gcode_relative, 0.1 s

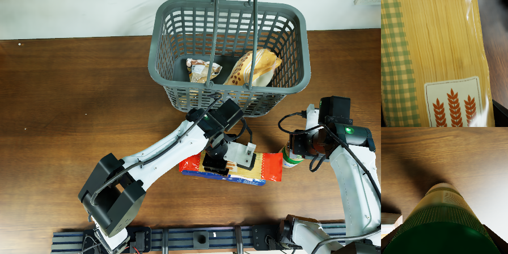R 241 -294 132, 24 -2 -97, -11 -99 -1, 67. L 209 -82 110, -22 -39 -90, -95 30 10, 80. Camera 23 24 894, 36 0 -93, -2 -100 -1

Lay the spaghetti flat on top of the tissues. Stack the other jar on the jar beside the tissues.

T1 G91 G1 X0.0 Y0.0 Z0.0 A0.0 B0.0 C0.0 S25.9
T2 G91 G1 X-0.1 Y0.0 Z-3.0 A0.0 B0.0 C0.0 S45.2
